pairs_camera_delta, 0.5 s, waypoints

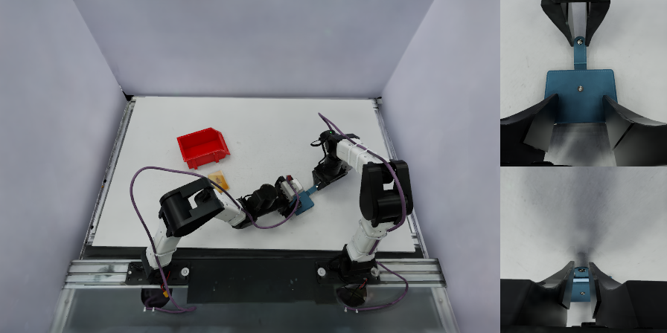R 258 69 1030, 10 49 87, 48 74 -47, 20. L 162 113 997, 83 -23 50, 48 75 -45, 59. Camera 946, 0 -51 -86

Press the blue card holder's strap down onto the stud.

R: position x=-43 y=+11 z=-33 rotation rx=-2.4 ry=-5.5 rz=+2.1 grip=-3 | L: position x=-5 y=+10 z=+9 rotation rx=-1.7 ry=-2.6 rz=+1.4 grip=+1
